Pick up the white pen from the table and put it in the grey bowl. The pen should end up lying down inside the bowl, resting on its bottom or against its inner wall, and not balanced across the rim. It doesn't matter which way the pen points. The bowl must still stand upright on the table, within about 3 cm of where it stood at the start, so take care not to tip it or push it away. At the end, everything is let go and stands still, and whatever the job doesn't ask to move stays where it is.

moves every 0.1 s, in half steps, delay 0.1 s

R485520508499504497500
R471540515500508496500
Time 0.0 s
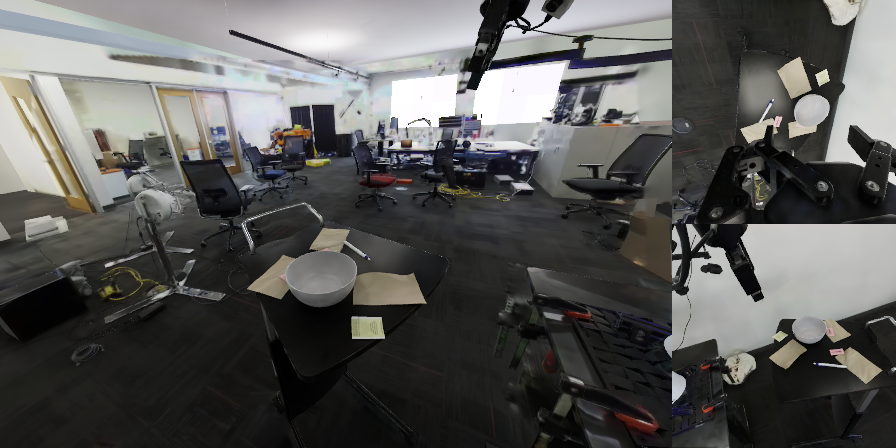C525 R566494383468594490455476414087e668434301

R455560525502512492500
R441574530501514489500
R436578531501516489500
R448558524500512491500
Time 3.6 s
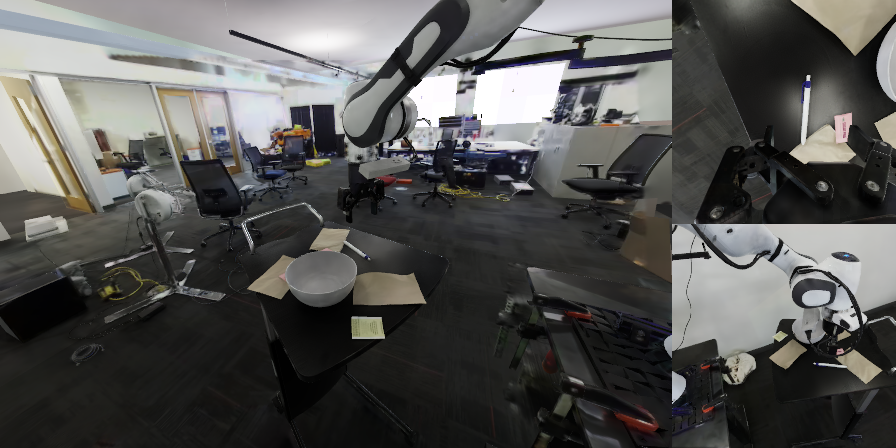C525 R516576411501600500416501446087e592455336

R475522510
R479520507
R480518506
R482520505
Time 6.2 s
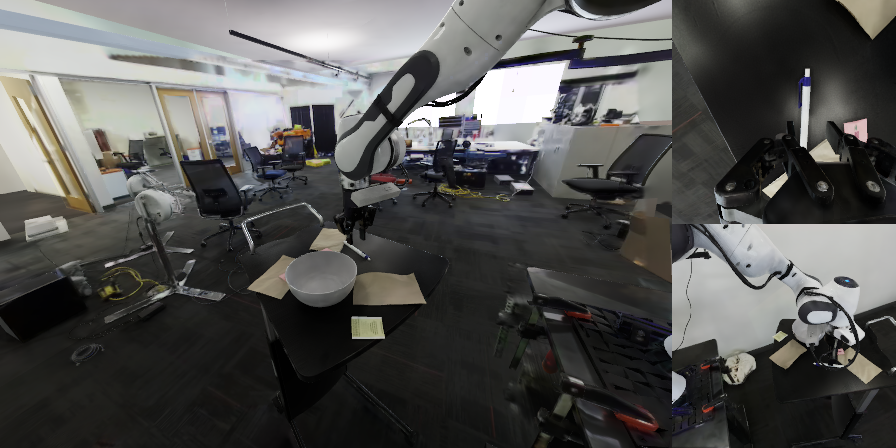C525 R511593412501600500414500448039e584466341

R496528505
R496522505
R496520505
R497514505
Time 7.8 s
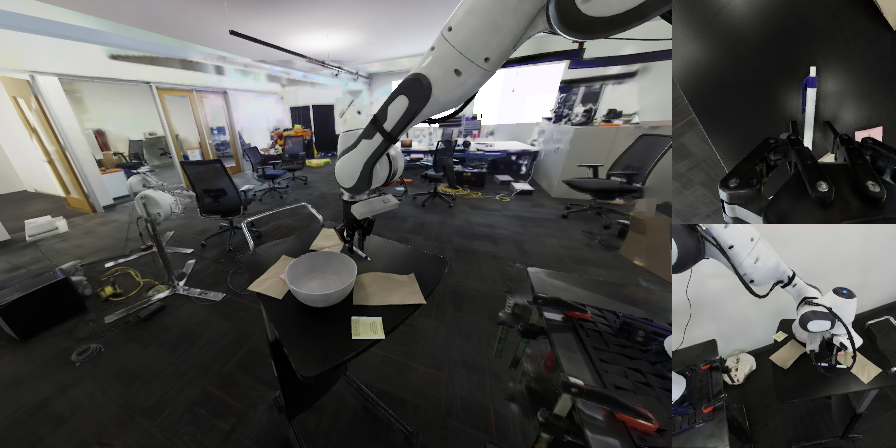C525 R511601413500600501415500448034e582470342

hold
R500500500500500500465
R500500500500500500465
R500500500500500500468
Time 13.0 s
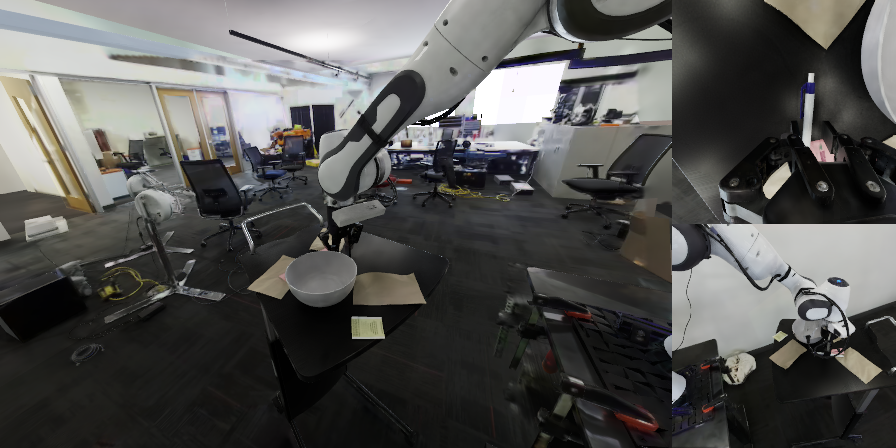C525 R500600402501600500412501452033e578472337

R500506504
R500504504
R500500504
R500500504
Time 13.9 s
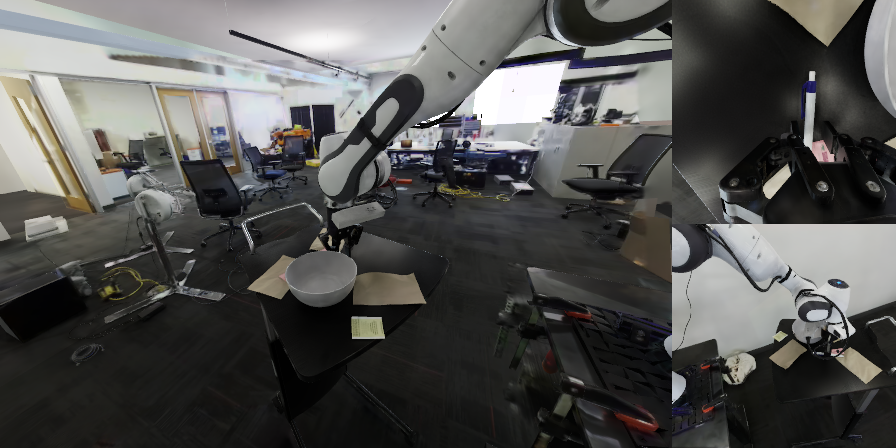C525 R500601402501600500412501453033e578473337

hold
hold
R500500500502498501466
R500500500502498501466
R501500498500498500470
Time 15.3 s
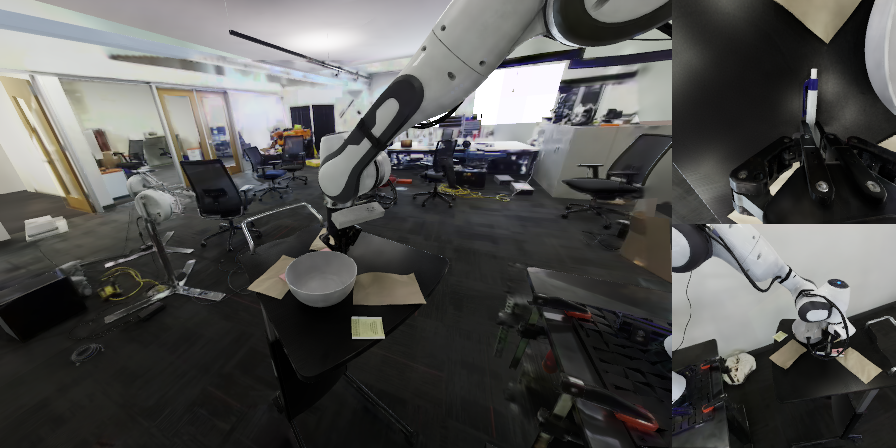C525 R500601403500600501412500453009e578473337

R504500497
R504500497
R504500497
R504500497
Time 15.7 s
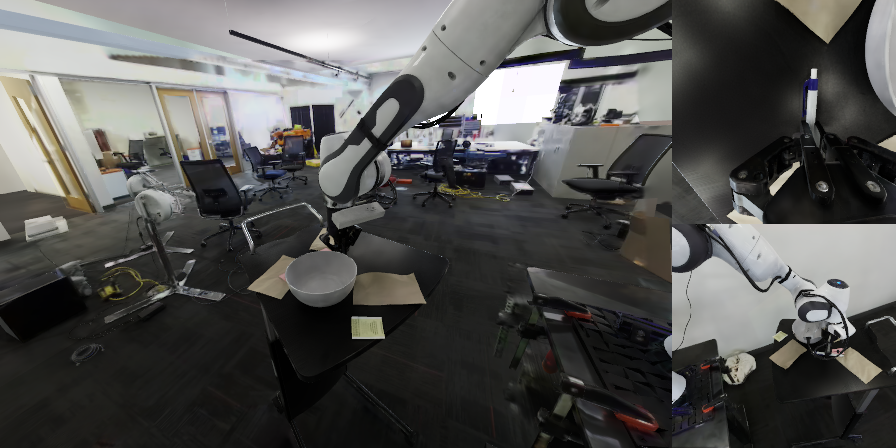C525 R500601403500600501412500453009e578473337

R504500497
R504500497
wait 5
R500478500
R501454498
R498412495
R496374489
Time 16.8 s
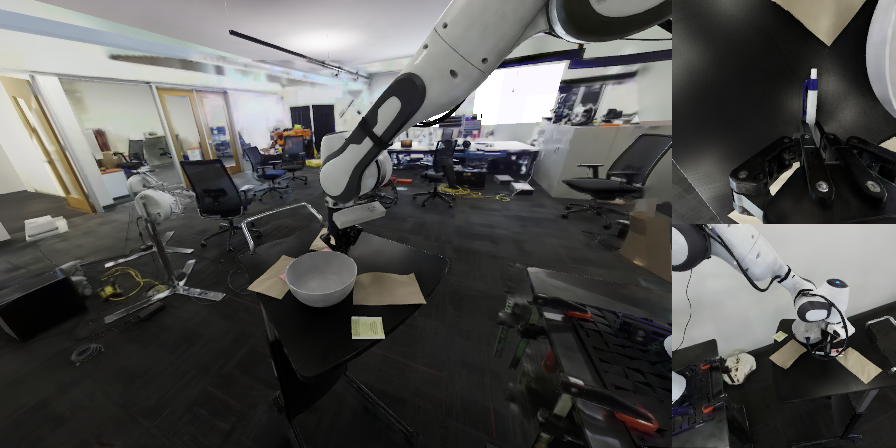C525 R500600402500600501412501452009e579471337

R491348478
R491340467
R488352443
R483370425501506498490
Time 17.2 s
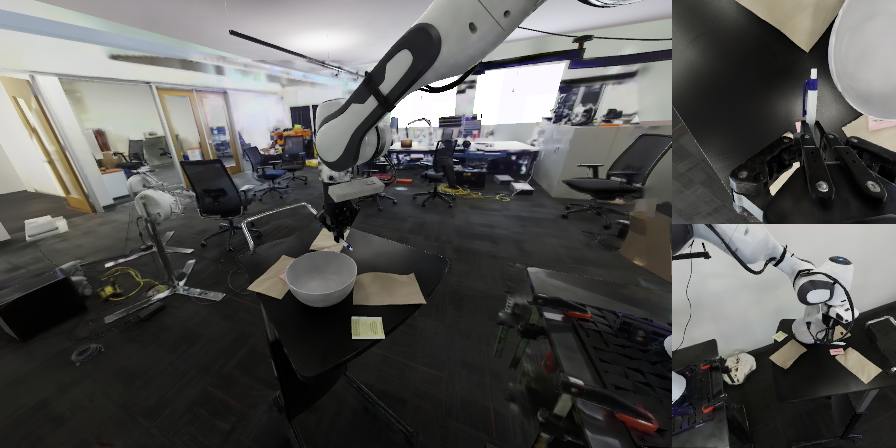C525 R498582400499600500413499451009e584463334

R478414412502506496490
R476452406502506496490
R478480416502506496490
R479506423502506496490
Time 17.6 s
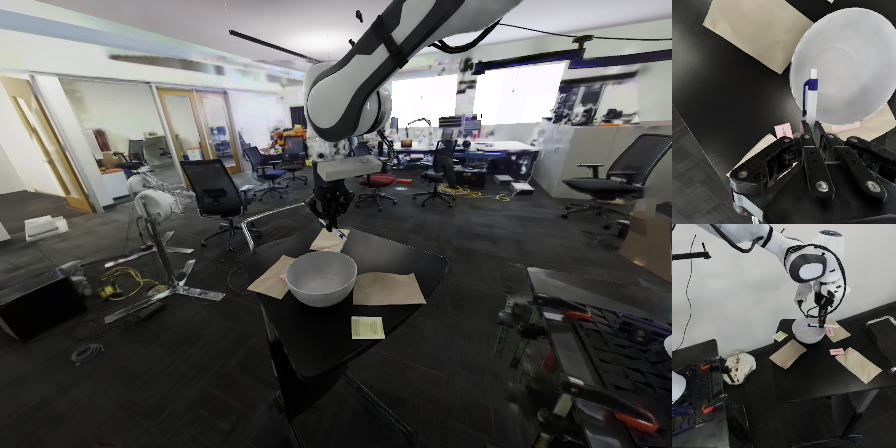C525 R494569386499600500413499451009e587455327

R478518434503506499490
R478520445
R477516460504504502490
R476516471504504502490
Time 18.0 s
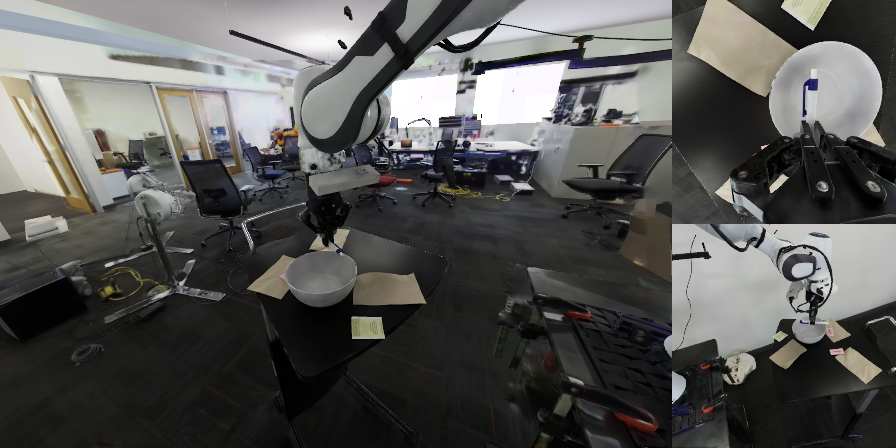C525 R492573374501600499413501451009e586455323

R476514482504504502490
R476514486504506502490
R474514490504506502490
R475514492505506503490
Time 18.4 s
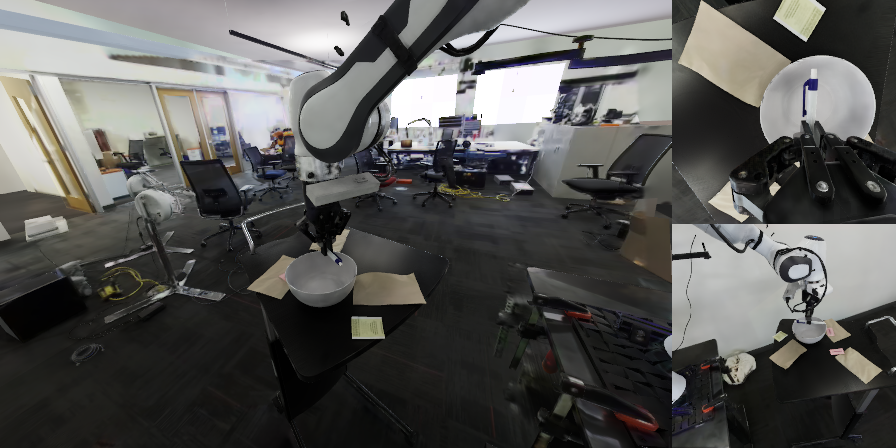C525 R491576369502600499413501451009e586455322

R474512494505504504490
R475510497505504504490
R475510497503504504490
R475510497504506502490
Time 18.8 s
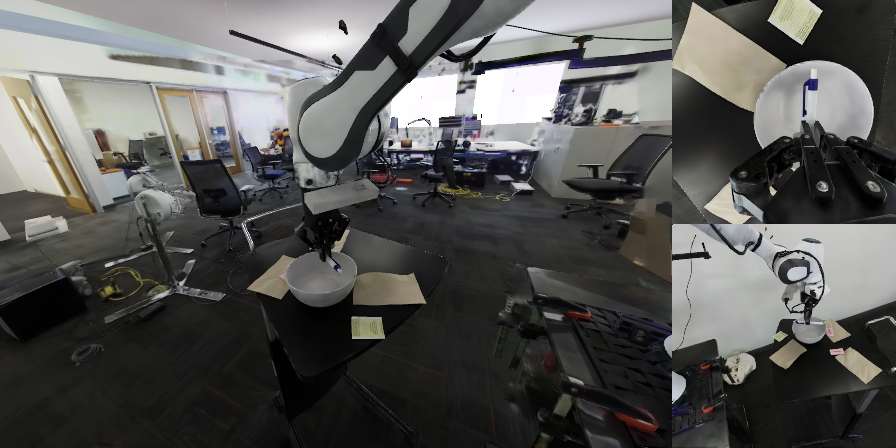C525 R490578367502600499413501451009e585456321

R476506499504506502490
R477502502503506504490
R477500507503504504490
R478498509503504504490
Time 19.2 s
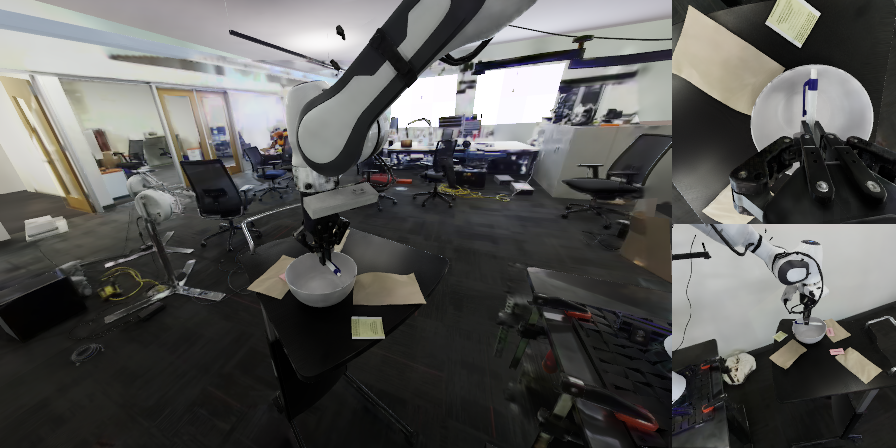C525 R490579366502600499413501451009e584456321

R478496509503504504490
R478496509503504504490
R479498507503504504490
R482498505
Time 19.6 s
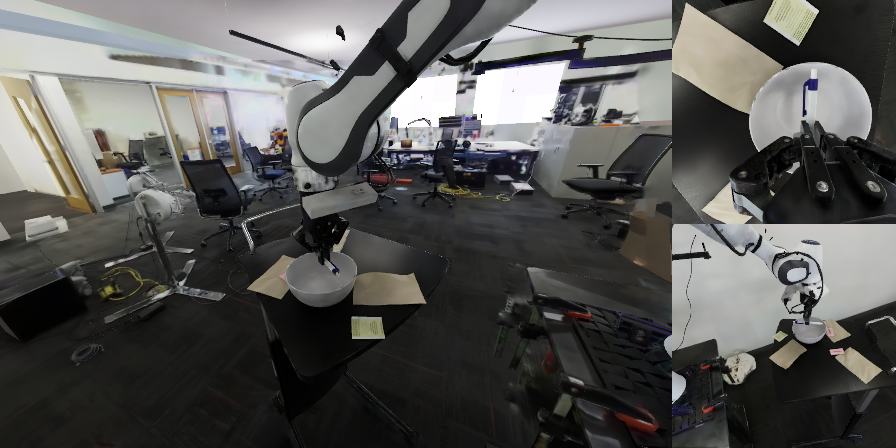C525 R489579366501600499412501452009e584457321

R487500505
R494500504
hold
hold
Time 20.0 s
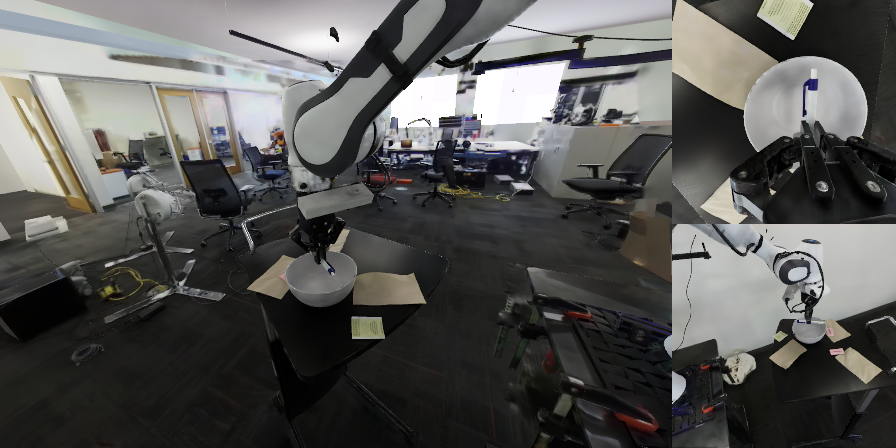C525 R487579367500600501412500453009e583457320

hold
hold
hold
hold
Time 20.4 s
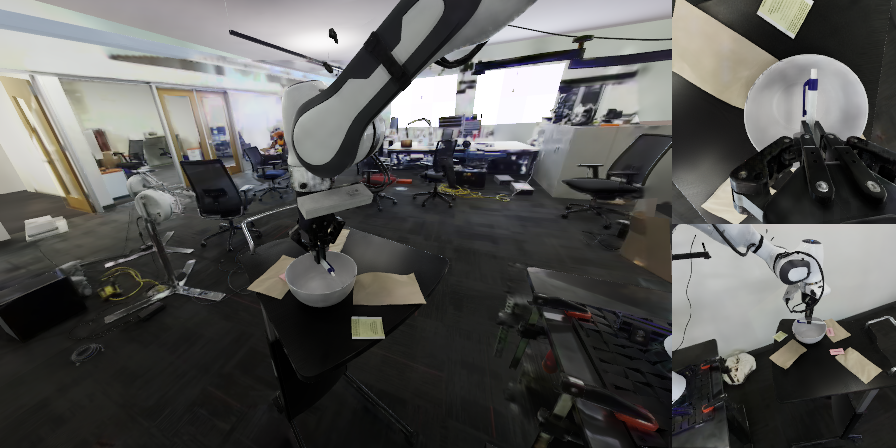C525 R487579367500600501412500453009e583458320

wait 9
R502520496
R502542496
R501558498
R496564498
R493562501
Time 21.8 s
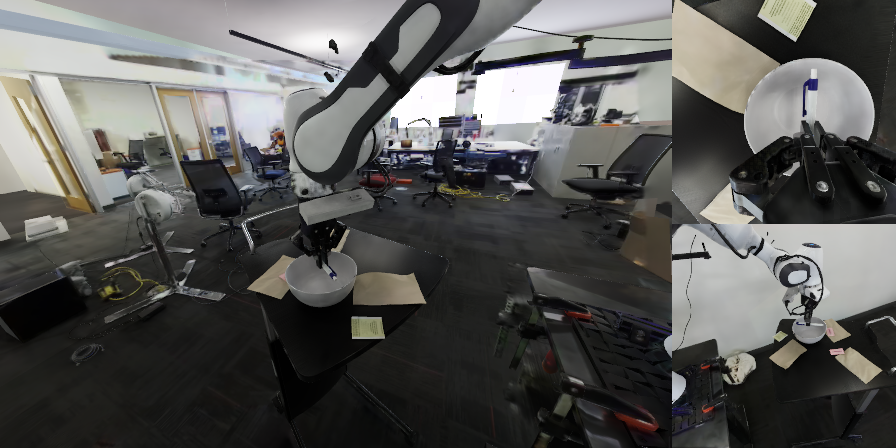C525 R488583367501600500412501453009e582459320

R491552500
R489542499
R487532498
R487528500
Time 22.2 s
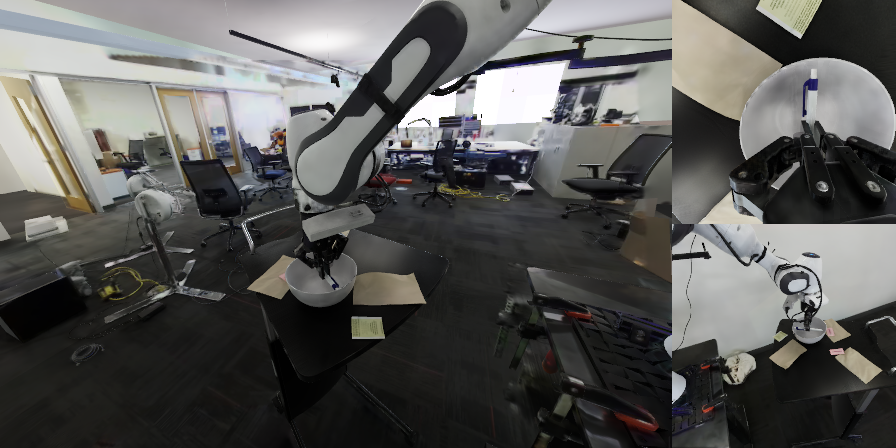C525 R489590367502600500412502453009e579462321

R487526500
R487524500
R485522499
R485520499
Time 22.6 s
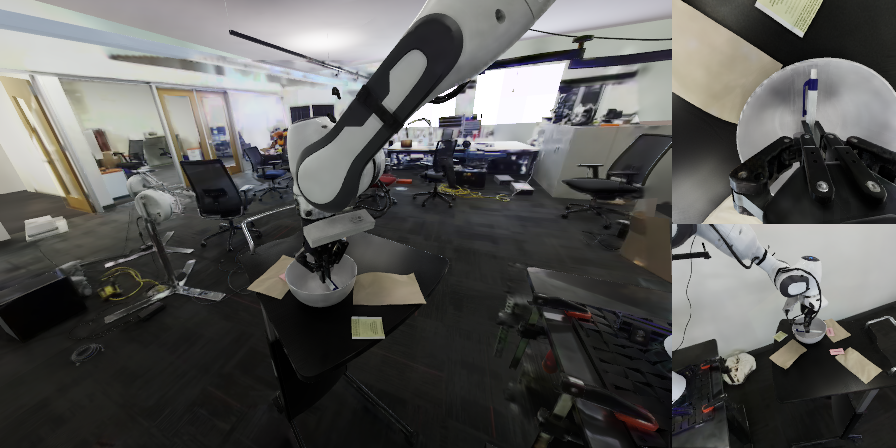C525 R489593367502600500412502453009e578463321

R485518499
R485514499
R485510499
R485508499
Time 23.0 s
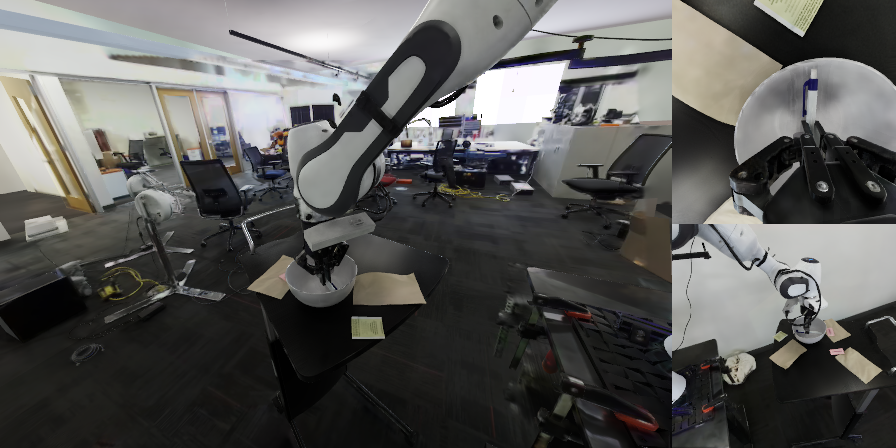C525 R489594367502600500412502453009e578464321

R485508499
R488508501
R491506505
R496504505
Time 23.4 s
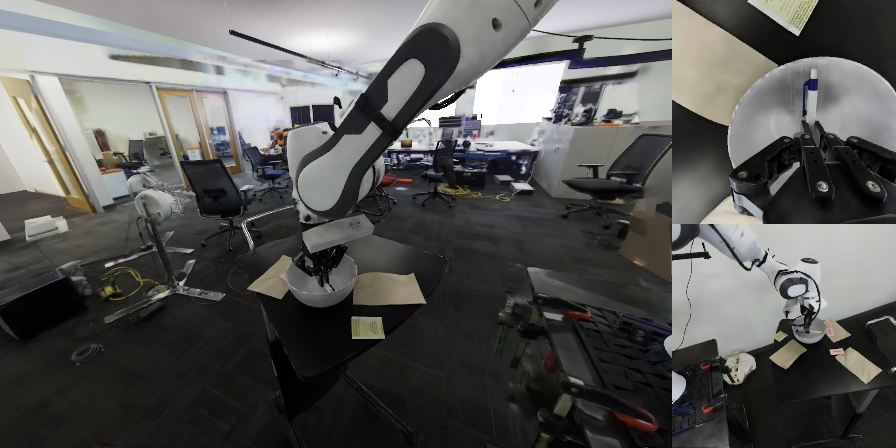C525 R488595366501600501412501453009e577465321

R497502505
hold
hold
hold
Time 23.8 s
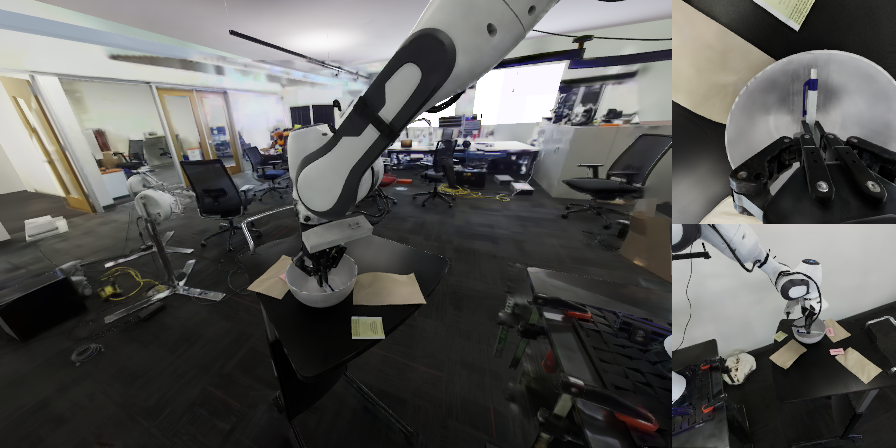C525 R487595367500600500412500453009e577465322

hold
R501498498501500498526
R503498499501500498526
R503498499501500498526
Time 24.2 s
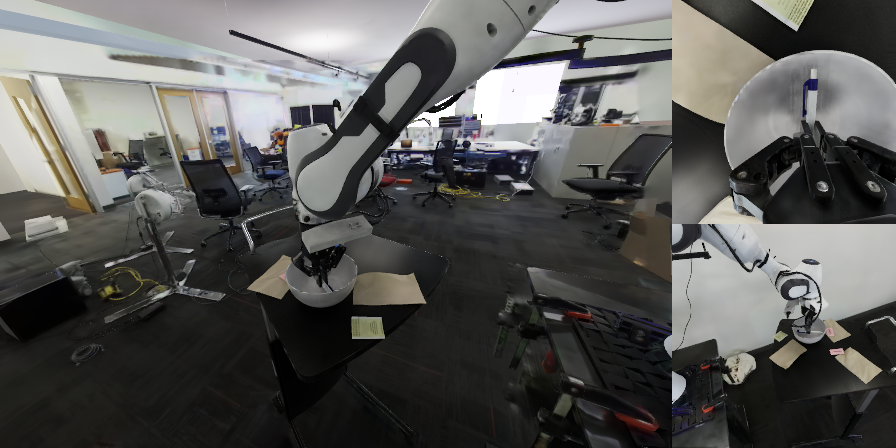C525 R487595367500600500412500453015e577465322

R503500499501500498516
R503500499501500498507
hold
hold
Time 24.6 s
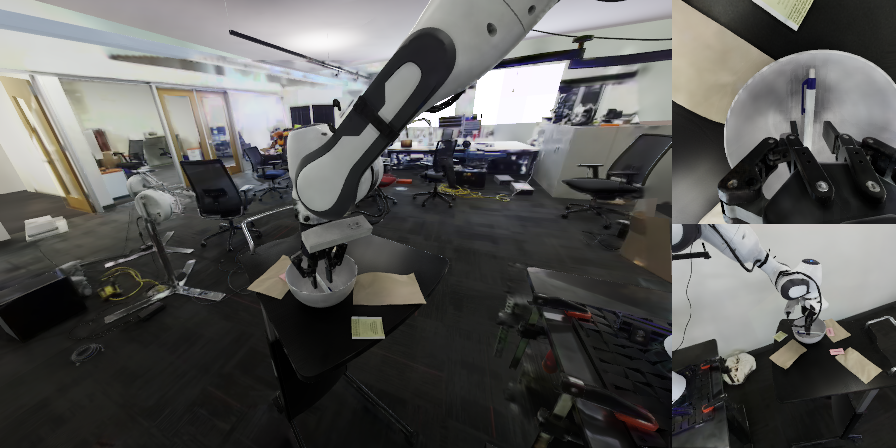C525 R487595367500600500412500453036e577465322

hold
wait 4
R503474504
R501448503
R501404503500502500528
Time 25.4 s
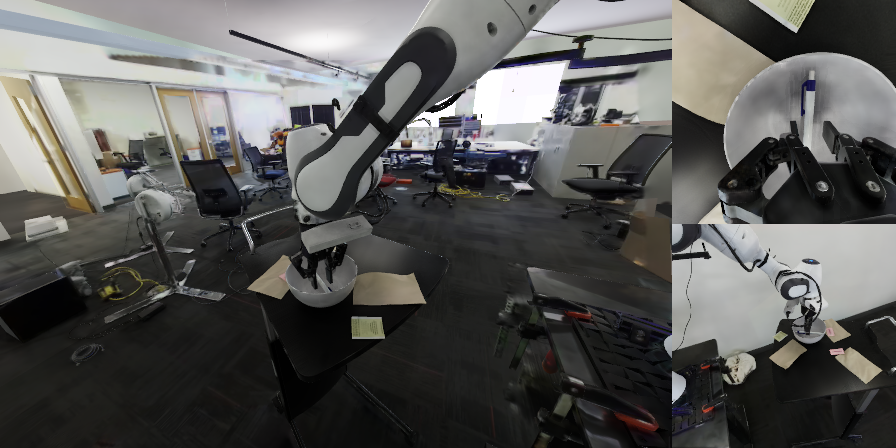C525 R487595367501600500412501452036e578465322

R503366499500502500528
R506346496500502500540
R512340494500502500539
R514370494500502500529
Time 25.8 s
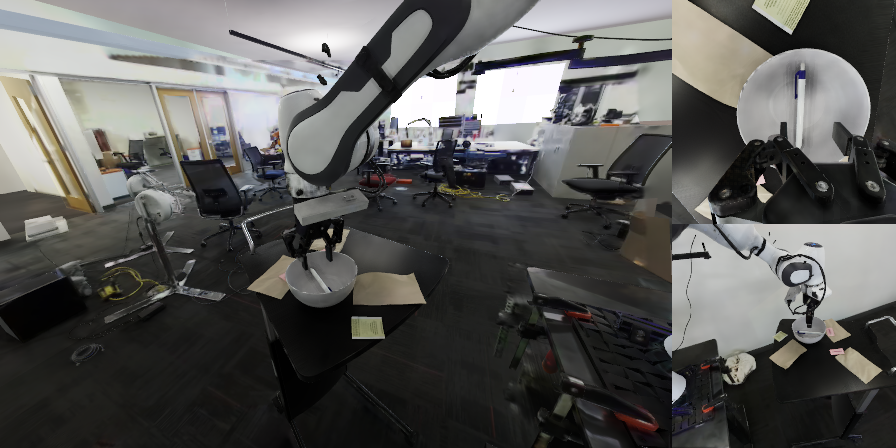C525 R485579368501600501412501452063e581460320

R514404494500502500520
R513448495500502500510
R511478496
R511494496
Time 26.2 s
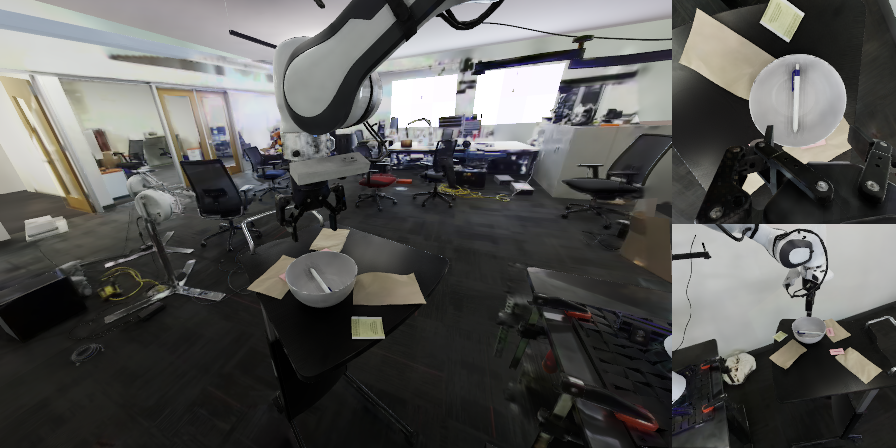C525 R486564367500600500412500453087e587453319

R511498496
R510498498
R510498498
R508496497
R506496496
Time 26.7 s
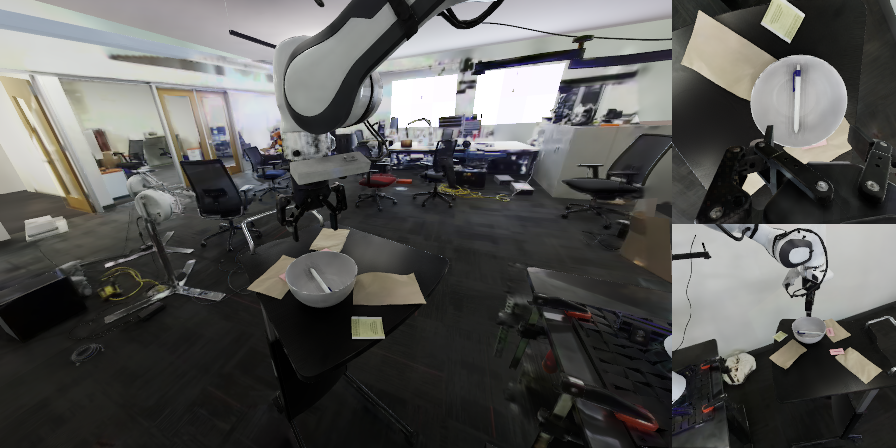C525 R486565367501600500412501453087e587453319

R505494498
R504494497
R503494499
hold
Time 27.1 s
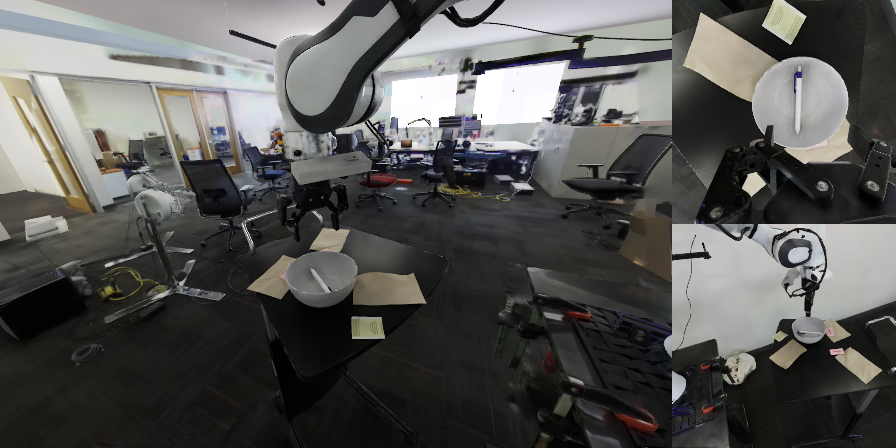C525 R487564367501600500412501453087e587453319

hold
hold
R497504501
R497504501
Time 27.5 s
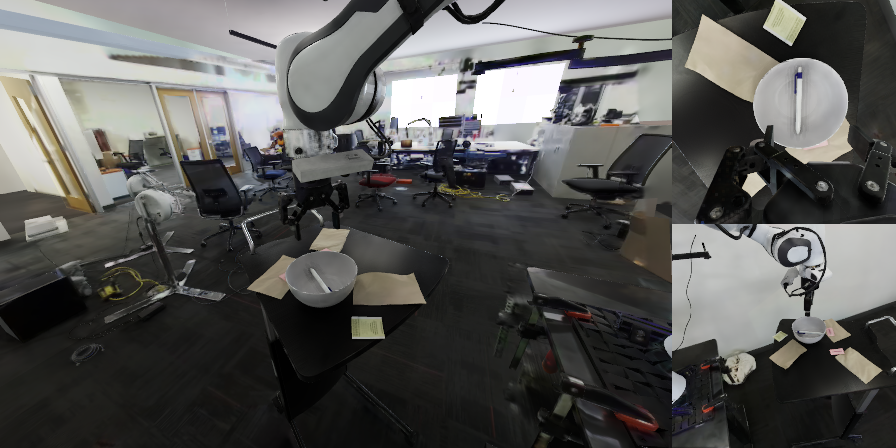C525 R488564367501600500412501453087e588452319

R495502502
R495502502
R495502502
R496502503
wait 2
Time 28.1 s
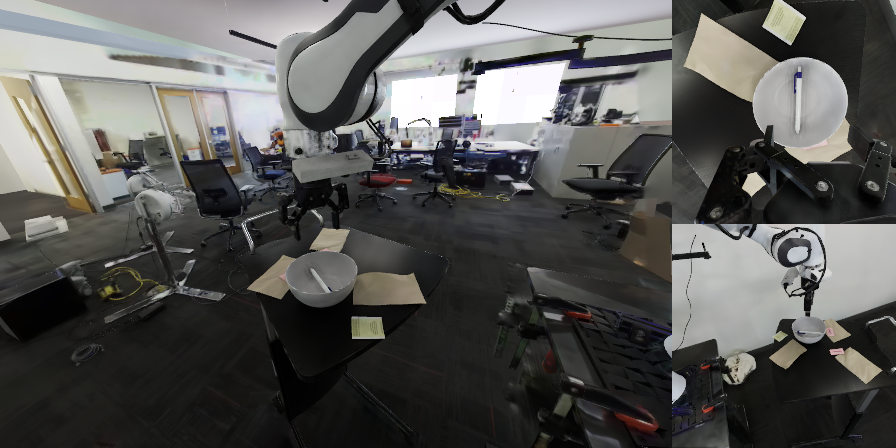C525 R487564367501600500412501453087e588452319

hold
hold
hold
hold
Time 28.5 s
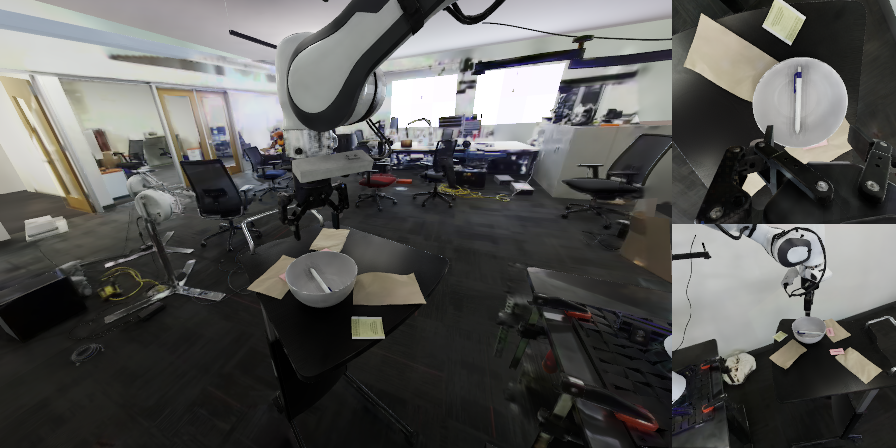C525 R487564367501600500412501453087e588452319

hold
hold
hold
hold
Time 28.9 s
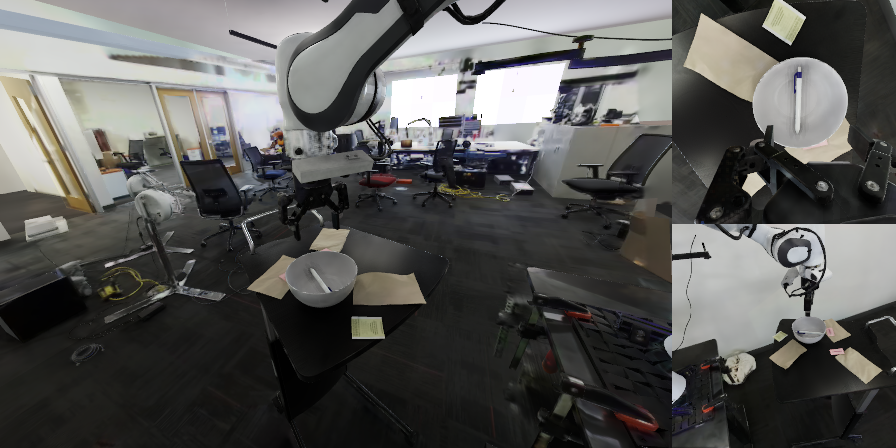C525 R487564367501600500412501453087e588452319

hold
hold
hold
hold
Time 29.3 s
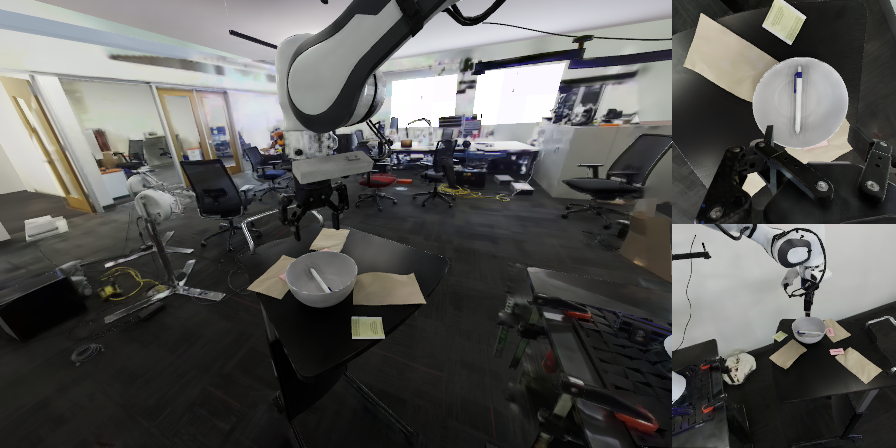C525 R487564367501600501412501453087e588452319

done
